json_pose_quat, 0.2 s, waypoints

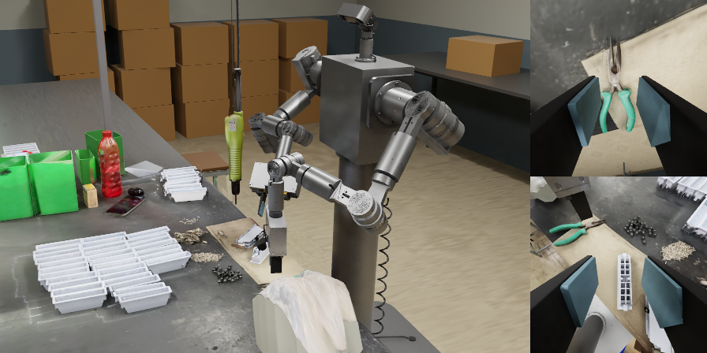R 361 104 142, 42 48 -77, 75 -66 -1, 42. L 410 293 69, 0 0 -100, -27 -96 0, 34. Camera 942 1678 871, -32 -88 -34, -94 34 0
{"right": {"position": [0.361, 0.104, 0.142], "rotation": [0.142, -0.858, -0.385, -0.309], "gripper": 0.042}, "left": {"position": [0.410, 0.293, 0.069], "rotation": [0.002, 0.990, -0.138, -0.001], "gripper": 0.034}}

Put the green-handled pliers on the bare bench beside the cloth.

{"right": {"position": [0.362, 0.103, 0.139], "rotation": [0.140, -0.859, -0.383, -0.310]}, "left": {"position": [0.409, 0.297, 0.039], "rotation": [0.003, 0.990, -0.139, -0.002], "gripper": 0.033}}
